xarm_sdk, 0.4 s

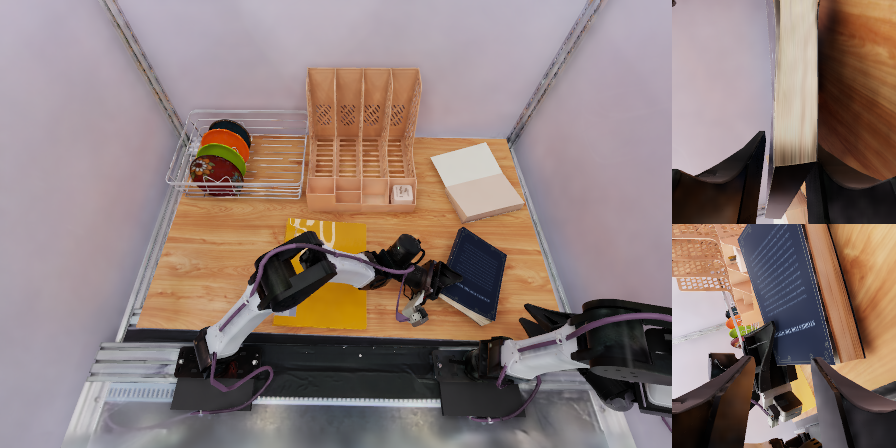R 96 -415 113, 90 22 -38, -37 -7 -93, 44. L 192 -272 65, -31 -90 -30, 3 31 -95, 24. Camera -108 14 855, 51 2 -86, 1 -100 -1
right.set_servo_cartesian([96.5, -415.0, 112.8, -112.1, 1.1, -76.6])
right.set_gripper_position(438)
left.set_servo_cartesian([192.4, -271.7, 65.5, -107.5, -3.9, 161.9])
left.set_gripper_position(242)

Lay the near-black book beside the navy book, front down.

right.set_servo_cartesian([97.3, -415.5, 113.6, -112.2, 0.7, -76.7])
right.set_gripper_position(436)
left.set_servo_cartesian([202.9, -281.8, 64.2, -106.1, 1.3, 165.3])
left.set_gripper_position(0)
